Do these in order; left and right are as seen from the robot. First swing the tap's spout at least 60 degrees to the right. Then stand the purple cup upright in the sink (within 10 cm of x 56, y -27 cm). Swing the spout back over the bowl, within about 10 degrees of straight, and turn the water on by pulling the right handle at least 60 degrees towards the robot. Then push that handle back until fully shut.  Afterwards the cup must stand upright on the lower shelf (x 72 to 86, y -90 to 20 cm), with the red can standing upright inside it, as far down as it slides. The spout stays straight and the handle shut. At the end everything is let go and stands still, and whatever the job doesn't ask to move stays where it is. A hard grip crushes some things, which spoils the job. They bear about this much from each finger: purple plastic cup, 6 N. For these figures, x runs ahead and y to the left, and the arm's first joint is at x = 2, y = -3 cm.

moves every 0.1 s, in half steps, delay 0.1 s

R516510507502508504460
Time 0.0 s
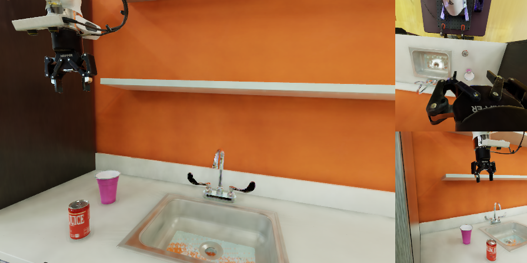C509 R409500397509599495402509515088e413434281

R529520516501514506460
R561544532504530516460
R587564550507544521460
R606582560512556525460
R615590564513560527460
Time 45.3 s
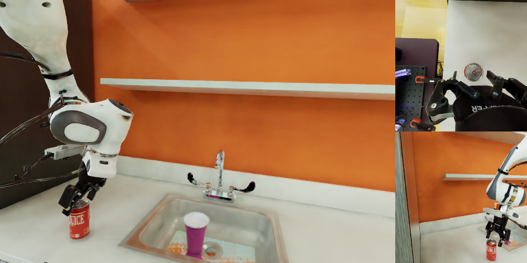C509 R413585389458591507519501598088e421435312

R500508504
R499504503
hold
hold
R499496498
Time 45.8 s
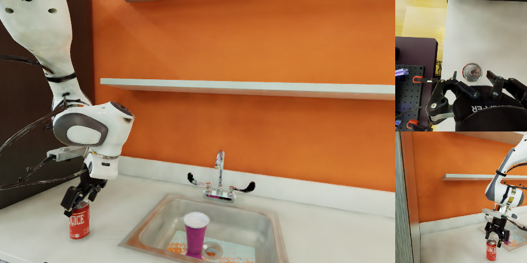C509 R413586390458591507518501598088e422436315

R501496497
R501496497
R501496497
R501496497
R501496497
R501496497
R501496497
R501496497
R500498496
R500498496
R499500494
R500500496
hold
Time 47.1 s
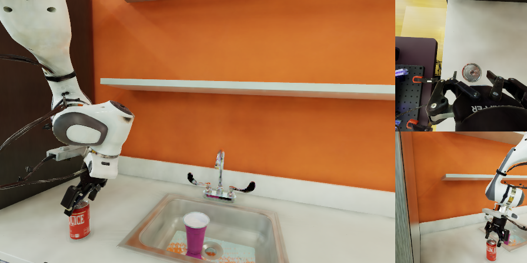C509 R413586390458591507518501598088e422435314

hold
hold
R500500500500500500460
R500500500500500500460
R500500500500500500460
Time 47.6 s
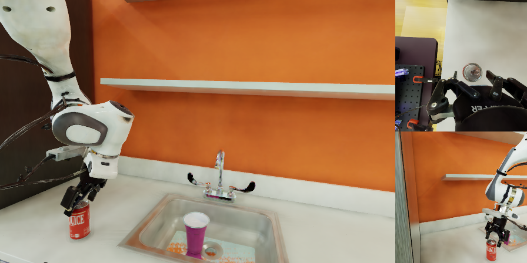C509 R413586390458591507518501598086e422435314

R500500500500500500460
R500500500500500500460
R499500498500500500460
R500500500500500500460
R500500500500500500460
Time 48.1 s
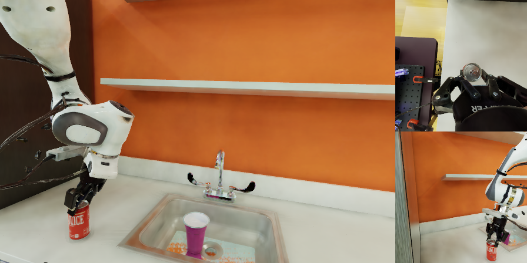C509 R413586390458591507518501598057e422435314

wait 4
R500486500
R500474500
R500448500
R497426499
R496422497
R498428496
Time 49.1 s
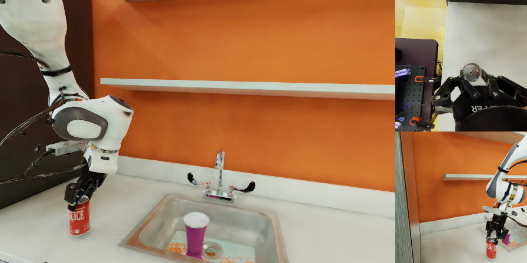C509 R413581390459591508519500598057e421434309

R501450493
R500470491
R500484491
R501492493
R500494496
